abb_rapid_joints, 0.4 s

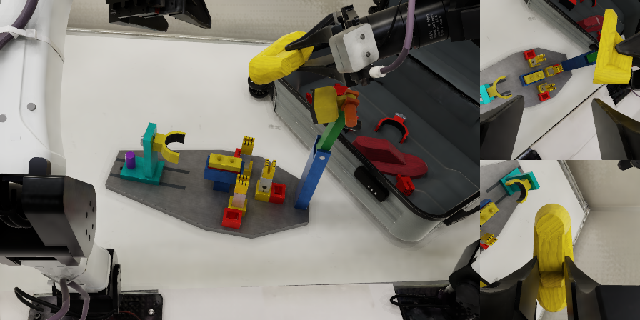R joints 45 83 96 -50 -35 -88, 232 26 356, 6 87 -50, 46 42 79, 24. L joints -1 76 108 -76 41 -2, 247 187 396, 53 -67 -52, -47 -74 48, 70. Camera -252 190 710, 63 -15 -76, -8 -99 13
T_ROB_R: MoveAbsJ [44.8,83.2,96.0,-49.9,-34.9,-87.5], vmax, fine, tool0;
T_ROB_R: g_MoveTo 23.8;
T_ROB_L: MoveAbsJ [-1.3,76.1,108.1,-76.2,41.5,-1.9], vmax, fine, tool0;
T_ROB_L: g_MoveTo 69.7;

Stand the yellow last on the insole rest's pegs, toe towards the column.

T_ROB_R: MoveAbsJ [49.7,103.8,115.8,-61.9,-21.4,-42.8], vmax, fine, tool0;
T_ROB_R: g_MoveTo 0.0;
T_ROB_L: MoveAbsJ [14.7,72.1,100.2,-68.8,32.1,-6.6], vmax, fine, tool0;
T_ROB_L: g_MoveTo 70.4;
